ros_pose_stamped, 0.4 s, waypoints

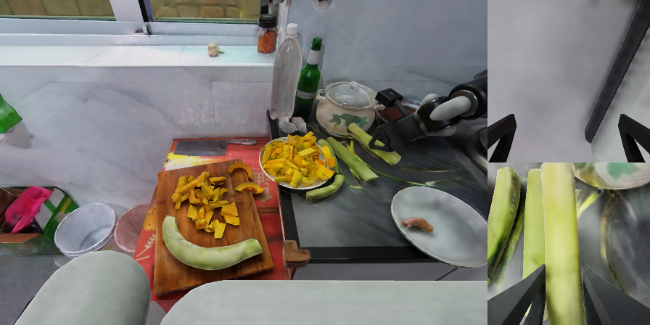R 551 -294 83, 47 24 -85, 43 -90 -1, 28. L 61 380 -385, 0 0 -100, 25 -97 0, 89. Base. Camera 64 61 508, 70 0 -71, 0 -100 0
right_pose: {position: {x: 0.5512, y: -0.2942, z: 0.0835}, orientation: {x: -0.939, y: -0.212, z: -0.263, w: 0.066}}
right_gripper: {position: 0.0283}
left_pose: {position: {x: 0.0613, y: 0.3799, z: -0.3852}, orientation: {x: -0.992, y: -0.129, z: 0.000, w: 0.001}}
left_gripper: {position: 0.0890}
base: {forward: 0.0000, left: 0.0000, turn_left: 0.000}

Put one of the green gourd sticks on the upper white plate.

right_pose: {position: {x: 0.4980, y: -0.3175, z: 0.0901}, orientation: {x: -0.952, y: -0.156, z: -0.258, w: 0.046}}
right_gripper: {position: 0.0167}
left_pose: {position: {x: 0.0612, y: 0.3797, z: -0.3852}, orientation: {x: -0.992, y: -0.128, z: 0.000, w: 0.001}}
